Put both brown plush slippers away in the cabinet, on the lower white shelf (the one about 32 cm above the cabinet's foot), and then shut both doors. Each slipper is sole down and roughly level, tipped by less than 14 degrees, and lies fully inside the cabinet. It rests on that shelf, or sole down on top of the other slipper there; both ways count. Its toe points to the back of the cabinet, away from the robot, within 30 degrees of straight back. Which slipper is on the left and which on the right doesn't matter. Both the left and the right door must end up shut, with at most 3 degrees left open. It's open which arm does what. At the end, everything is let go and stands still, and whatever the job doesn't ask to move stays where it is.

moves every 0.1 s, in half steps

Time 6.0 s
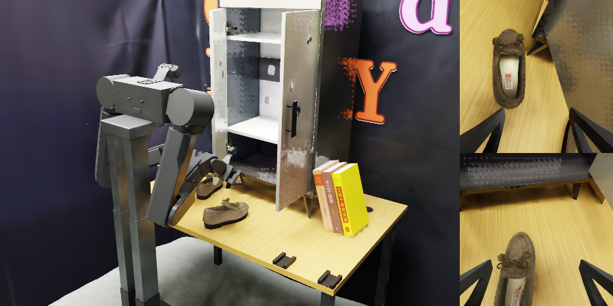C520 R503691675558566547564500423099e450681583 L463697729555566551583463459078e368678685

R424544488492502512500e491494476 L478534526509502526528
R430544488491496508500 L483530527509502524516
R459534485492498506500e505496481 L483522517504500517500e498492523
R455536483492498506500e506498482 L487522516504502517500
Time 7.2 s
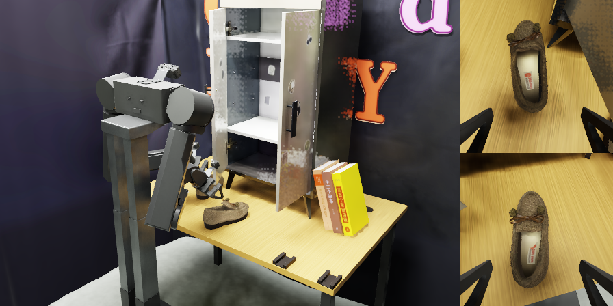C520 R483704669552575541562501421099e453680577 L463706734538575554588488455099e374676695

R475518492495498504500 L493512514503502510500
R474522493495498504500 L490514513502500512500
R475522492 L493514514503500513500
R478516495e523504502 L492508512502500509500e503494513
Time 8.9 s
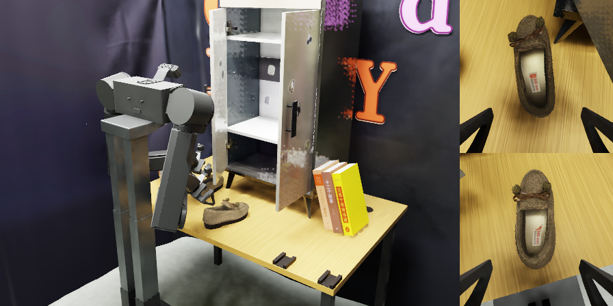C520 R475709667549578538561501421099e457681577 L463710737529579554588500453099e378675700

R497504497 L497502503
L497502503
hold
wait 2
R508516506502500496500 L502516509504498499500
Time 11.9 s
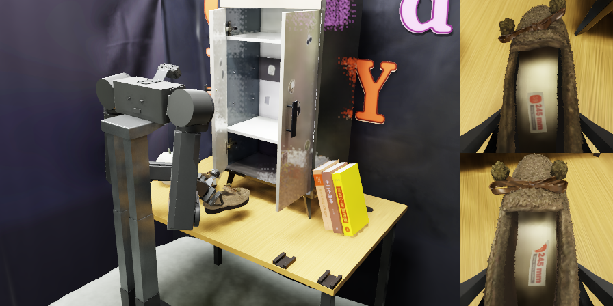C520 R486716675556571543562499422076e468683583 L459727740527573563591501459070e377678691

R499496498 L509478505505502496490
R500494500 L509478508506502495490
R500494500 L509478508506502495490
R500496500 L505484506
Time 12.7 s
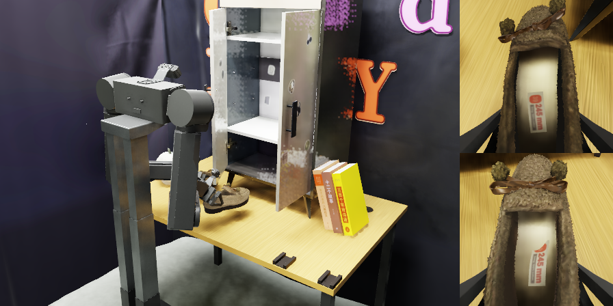C520 R486715675555571544562500422076e468683583 L460724741529571564591500458070e376678691

hold
hold
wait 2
R507476502503498497490 L492502484
R512456505505496493490 L485502466500502500490
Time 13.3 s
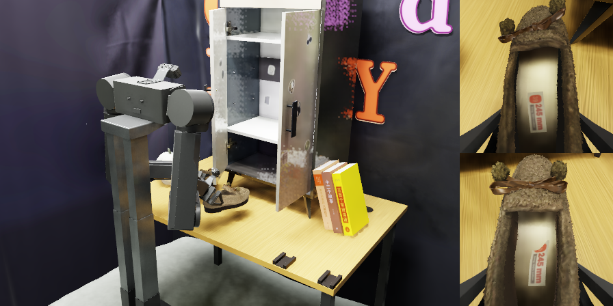C520 R486713675556570544563499422076e469683583 L460723741530570565591500458070e376678691

R522432513509496489490 L477508444497506500490
R523426518511494491490 L467520429494506502490
R526420522512494490490 L465520430495506504490
R531422521512496490490 L470512433497506503490
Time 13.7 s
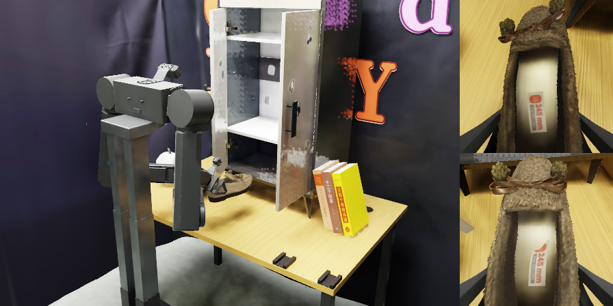C520 R490700677558565550566500425076e473682583 L456724730532570564589500454070e370679686

R528424524511496491490 L472508432496506501490
R529420522511496488490 L471512428496506501490
R523446515509498492490 L478512448
R524448514508498494490 L479512447496504501490
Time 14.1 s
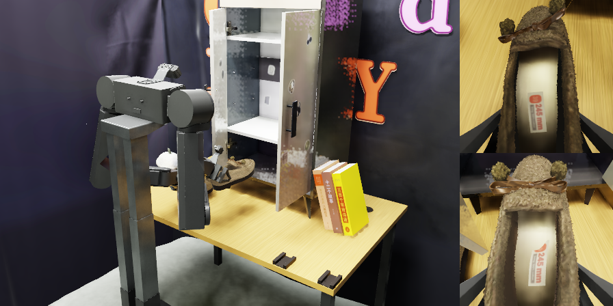C520 R493689680559559555569500427076e478682586 L452724721535570562587500451070e365679680

R530442517508496494490 L475510442497504503490
R542422525512498490490 L472510427497506503490
R534444516509500492490e513500518 L478516443494504502490
R534448516508500494490e511500519 L481514446494504502490
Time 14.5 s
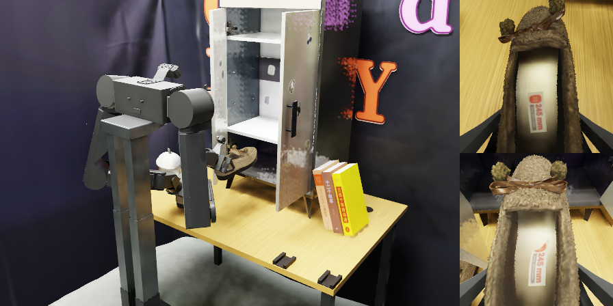C520 R497678684559554561572500431076e482682589 L449725711536571561586501448070e361678676

R535446517507500496490 L483508442497506503490
R544428528512500493490 L480508426496508501490
R538442520510502494490 L480516439494506502490
R538450520506502495490 L484514443495504504490
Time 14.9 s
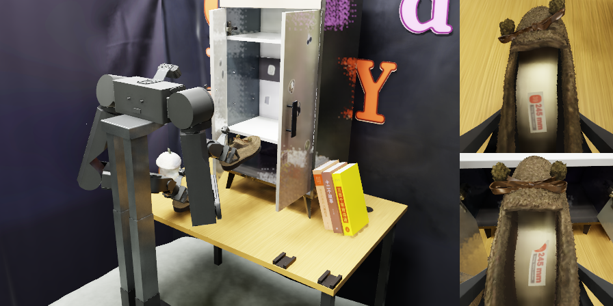C520 R502668688559550564573500432076e487682595 L447725702539571559583501445070e358678671

R539452525503498497490 L488508439497506503490
R554434536508500494490 L490510422494508502490
R542448522508502494490 L487514435494506502490
R539460525e514496533 L498512439494504502490
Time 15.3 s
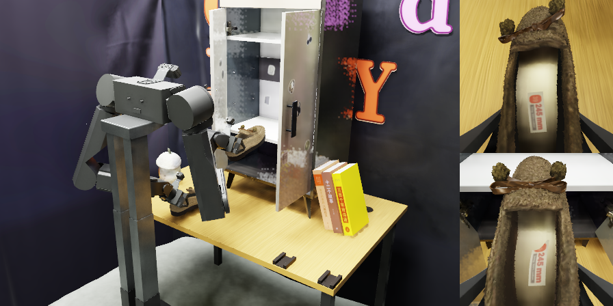C520 R508659694559546566575499434076e494680602 L445726693541570558580503441070e356677668

R541464533501498502490e516492538 L509508433496506501490
R554448543 L515510415493510501490
R538458533507504499490 L503516429490506503490
R534472537503502503490 L510518440493506504490
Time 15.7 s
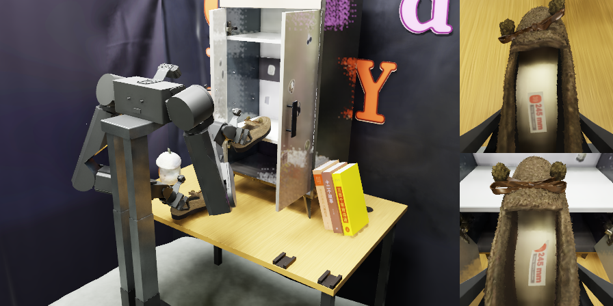C520 R515652699558545568576500435076e499677609 L448725684544571556577502436070e357678664

R537482547497498505490 L524514441497508505490
R554462559498500501490 L534512425495510504490
R541466539e505488550 L525512440493506501490
R536480540499504506490e496492548 L529510457494506502490
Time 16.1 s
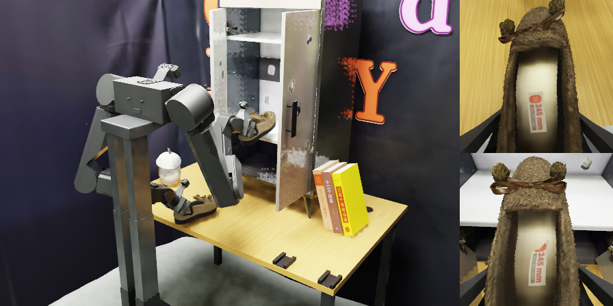C520 R522646707556546569578499437075e505673617 L453726675546572552573503432070e361679660

R537490550496502511490 L539510459497508505490
R551482561494502508490 L560506453497510503490
R545476541 L547502463497506500490
R536484543498502507490 L544502471498506501490
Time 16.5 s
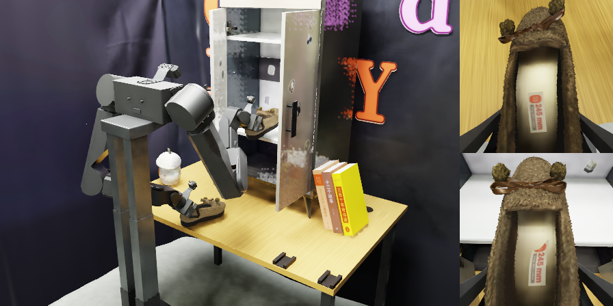C520 R529644716555550567578499437075e509669626 L461726670548572550569504428070e368681659

R536494553493500511490 L548508470498508504490
R533492543495504507490e506480545 L542504475e540508492
R536482543497504505490 L548500470497506497490
R518494531498500507490 L530504477
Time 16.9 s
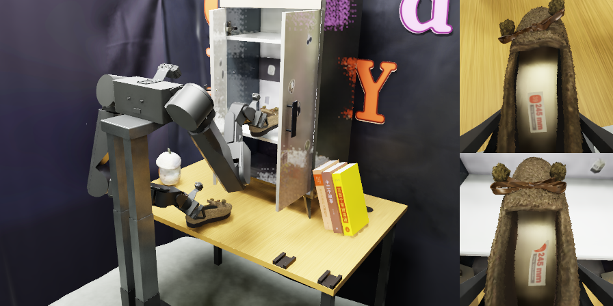C520 R534643723553555565578499438075e511665632 L467726667549572548567504426070e374682660

R532496544495502509490 L539502491
R541494555492502512490 L548498504
R548492570489504512490 L558494514497502497490
R533494546494504508490 L542496507
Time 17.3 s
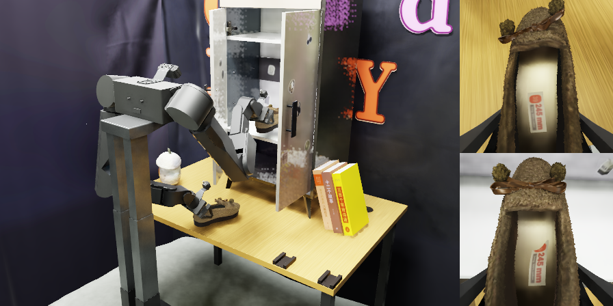C520 R542642732551561561578498437075e515658640 L476725669552572547565503424070e380683662

R529508544492502512490 L521504519497496497490
R532516554489502515490e520452543 L510512534496492498490
R536510556489504512490e523446546 L512510539497492500490
R533512548491502505490 L512520537e515500521
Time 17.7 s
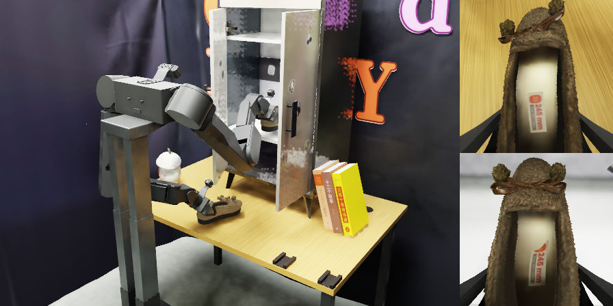C520 R548644740548567557577499436075e519651646 L478726674551571548567502426070e382684664

R523534546491500508490 L509534526499496498490e513500518
R511546535492500509490 L500540516
R503536526495500507490 L492540506
R500514516499500506526 L493528501497498505531
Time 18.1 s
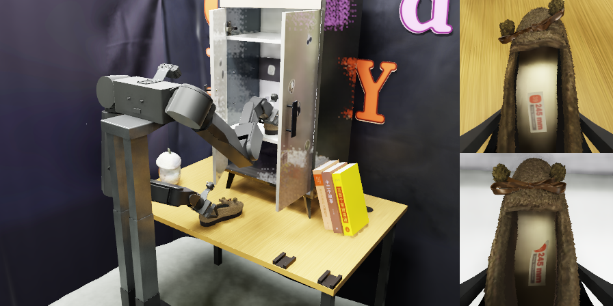C520 R552650745547570554577498436075e519648649 L480730678553570549568500426070e384684666

R496502511501500504526e504490507 L496516498497498503531
R494500508501500504522e502492506 L497508497497498503526
R495502507498500501505 L496510495495498504507
R498504501 L499508496
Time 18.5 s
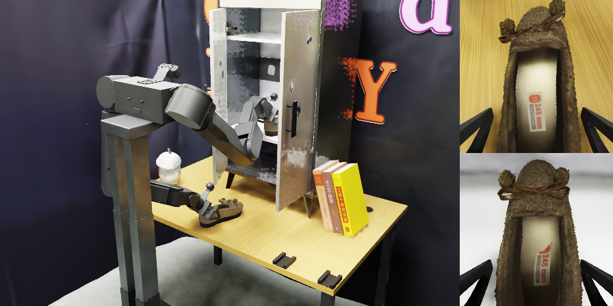C520 R551650746546570555577500436099e519647650 L480731678552570549568501427099e384684666

R498504501 L499508496
R500504503 L497508497
R495492497502500499500 L492496491
R488478489505500496500 L487484485
R478458480512500490500 L478460474
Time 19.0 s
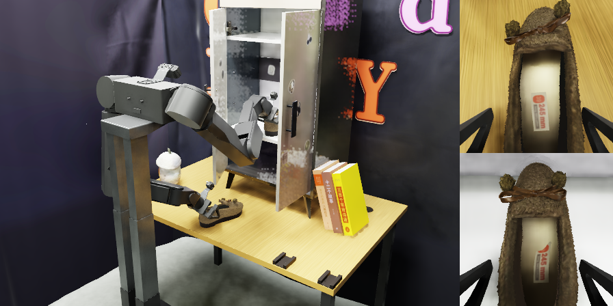C520 R550646746547568556576500435099e520647649 L479729679550571549569501428099e383684666

R470446470517498486500 L472446461
R467446460517498486500e510518465 L459442451
R470438455518500485500e516514466 L455440452
R481454471513498487500 L472460466
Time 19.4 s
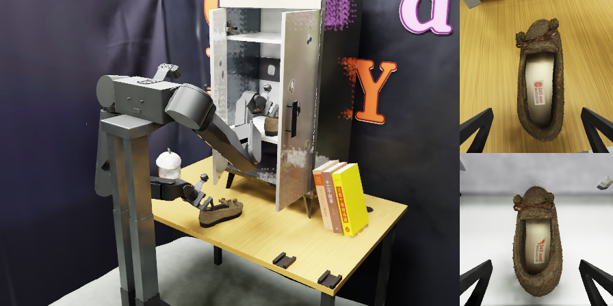C520 R545635739553557563576501435099e521650645 L473718673551570549569501427099e379683664

R487484490505498496500 L486486477
R496508495 L491502489
R497510497 L489506491
R497508497 L489506491
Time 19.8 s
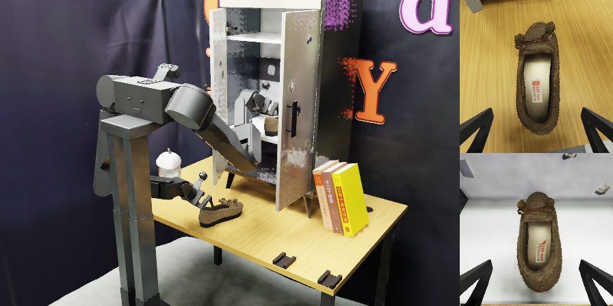C520 R544633739553555564577501436099e521650645 L473717672552570549569500427099e378683664

R497508497 L489506491
R499508496 L494504492
R500506497
hold
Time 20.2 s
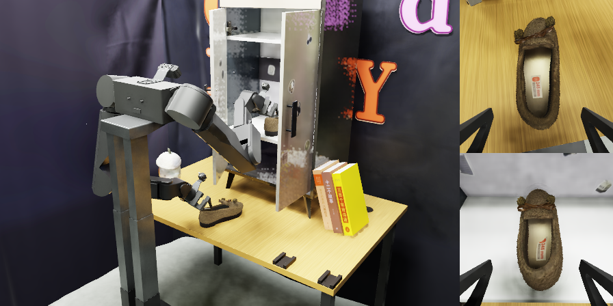C520 R544635739553556564577501436099e521651644 L472717671551571548568501427099e377683664

hold
hold
R490508482500500497500 L498490510503502497500
R480518467502500496500 L498480523505504493500
R466530453 L495472538506506492500
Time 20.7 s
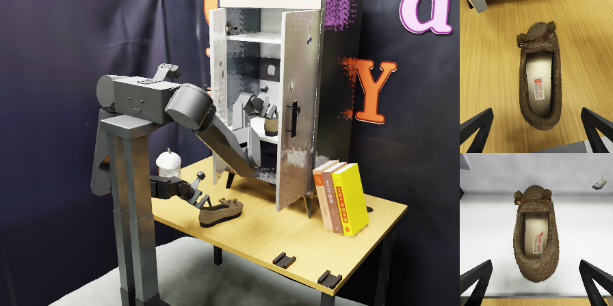C520 R542638734555555563576499435099e520654641 L470715672554569548567500426099e375683666

R459532445504498499500 L496466545509506492500
R460522450506498498500 L501462548509504489500
R459522451506498498500 L505456553511506488475
R459524451506498498500 L502454556509508489475
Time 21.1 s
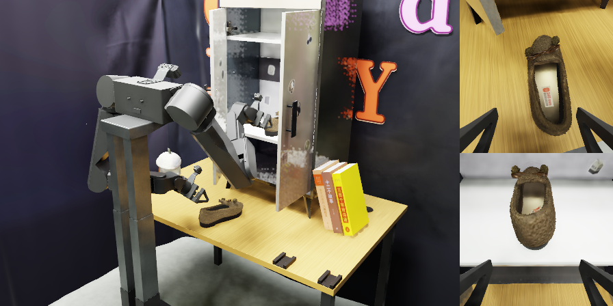C520 R535644724555553564576500435099e516662631 L469710678559565548563500422080e370681673

R458530447 L499452564511506488486
R458532447503500497500 L500450565513506487475
R458528449 L500452562510506487475
R455530452 L499452564510506487486
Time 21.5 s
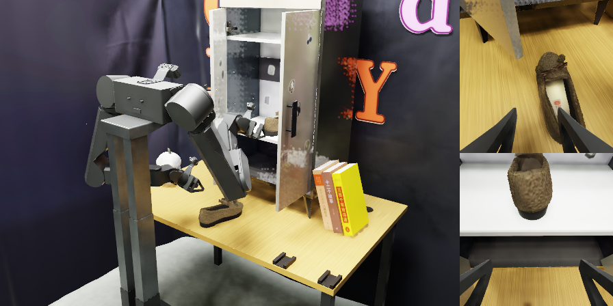C520 R527652713557552564575499434099e510670621 L467703687567558546558499418046e364678682

R460532450e456536448 L497450565511506488475
R460534450e449536446 L496450564511508488475
R459538448501502504500 L496450564511508488486
R463532453 L497450565511506488481
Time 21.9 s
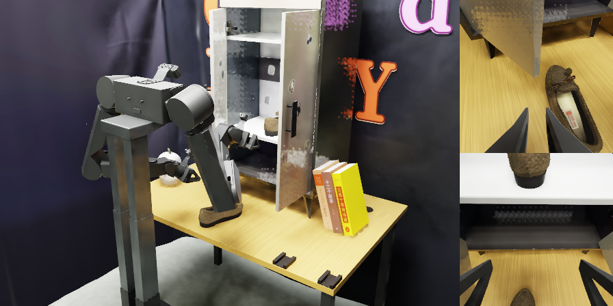C520 R520660703557552563575498434099e502676610 L465696696573552544552499415013e358673692

R460532458503502503500 L503450563510508487481
R457540455 L506448563510508487493
R457544458498500504500 L508448566511508488500
R458544457495500504500 L514448564513510487500
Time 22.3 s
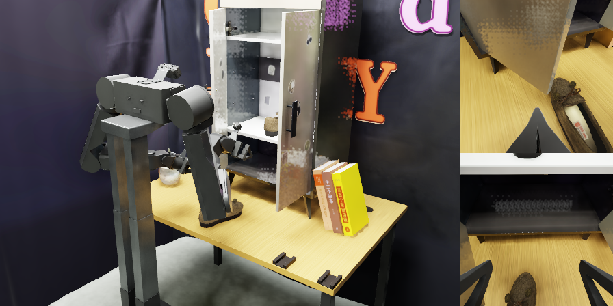C520 R513668695557553562574499433099e495680601 L465690704579546540546498411000e354667701

R458542462497502505500e446514454 L516448562513512487500
R456544463497502505500e442514455 L517454561511510488500
R452548464495502509500 L522454560511510488500
R449542470495502509500 L526458553508510488500
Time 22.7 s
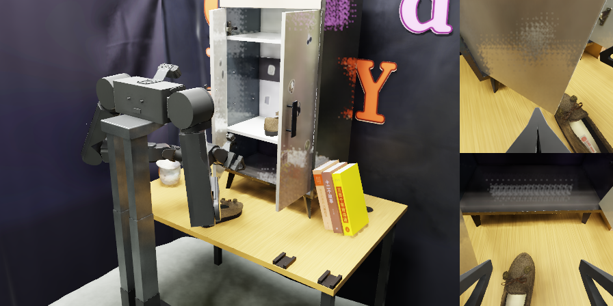C520 R505679686557558558573497431099e485682590 L469681712588536532535498406000e352661711

R445540475496502508500 L522464552509508489500
R442544478496502511500 L521474550509506492500
R442548478495502512500 L521476547508506494500
R445552478492504512500 L522478545506504495500
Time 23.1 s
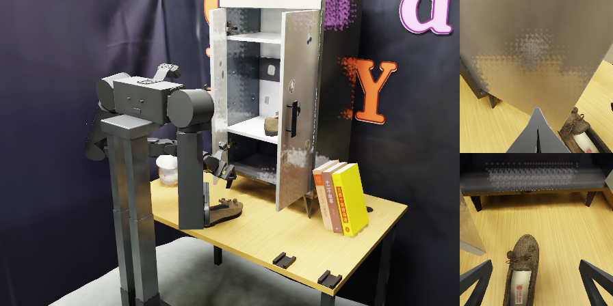C520 R495687680555563555571499430099e476682584 L473676717592531526528498404000e353657716

R442554478491504511500 L519480544506502495500
R441552482491504511500 L519482539506502495500
R439554480490502513500 L517484536507502496500
R442552483492502512500 L514486533505502496500
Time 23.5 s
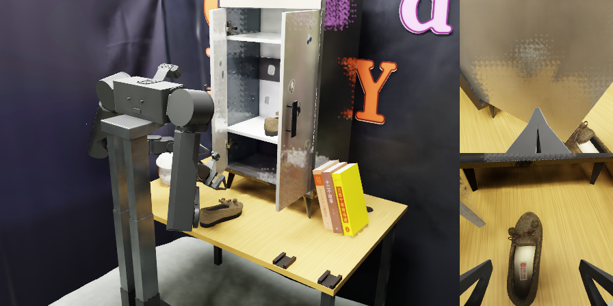C520 R486697674553569549569498428099e467682580 L476674720594527522524498403000e355655719

R445550484492504512500 L510488531
R457536492493502511500 L507490528506498498500
R461528496495500509500 L506490523
R467524499496502508500 L504494520
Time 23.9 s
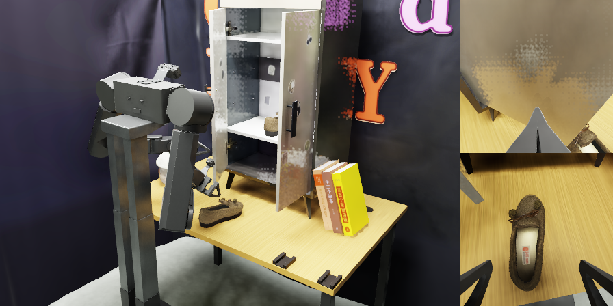C520 R480703671551573545568498427099e462681578 L476674721594526522523498403000e355655719

R463528497496502511500 L504492520
R467524499498502510500 L504492520
R475518498498502507500 L504492520
R476516502498500507500 L503494516
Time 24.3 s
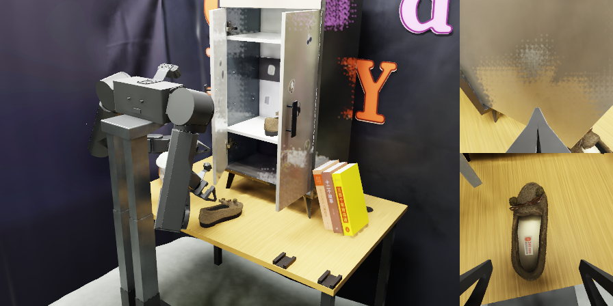C520 R476707670549576543568498426099e459681577 L477673723594526523524499403000e355655720

R476514502498500507500 L501496507
R478512502498502507500
R477512501498502507500e499502511
R478512502498502507500e503502510
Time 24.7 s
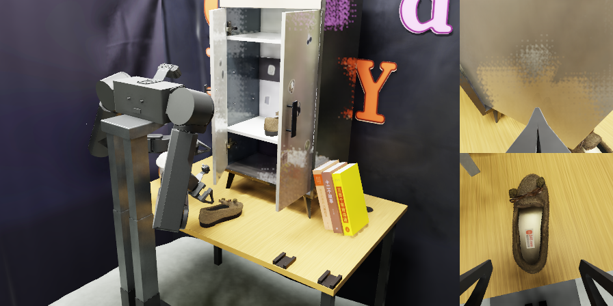C520 R472709669547578541567499425099e458681577 L477673724594526523524500403000e355655720

R485510507
R498504507
R499502508
R499500508
R499500508
R499500508
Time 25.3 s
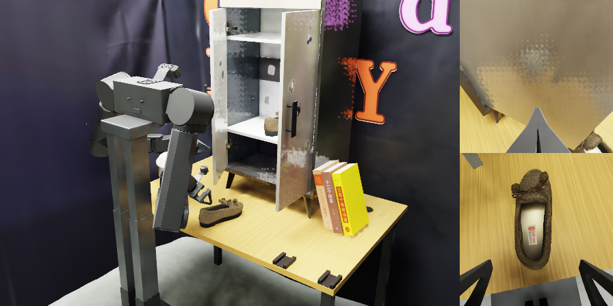C520 R471710669547578541567499426099e458681578 L477673724594526523524500403000e355654720

R499500506
R498500504
hold
hold
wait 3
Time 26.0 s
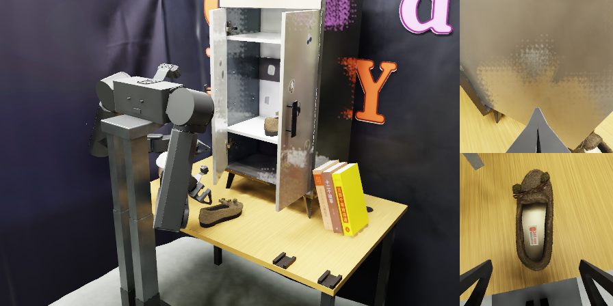C520 R471710669546579541567500426099e459681578 L477673724594526523524500403000e355654720

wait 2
R508516506505500496500
R513534513508500491500
R522552513505500488500
R523564512505500488500
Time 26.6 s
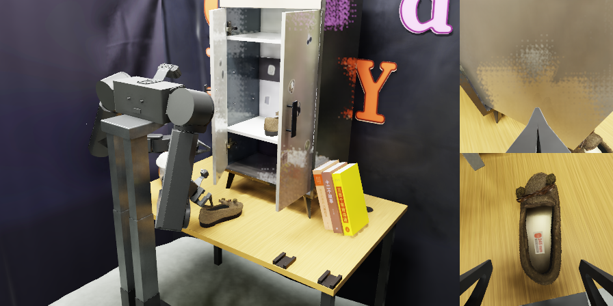C520 R473716674549573547567503426099e460682580 L477673724594526523524500403000e355654720

R530564511503500487500
R536568509498502491500
R537558510498502494500
R533550511
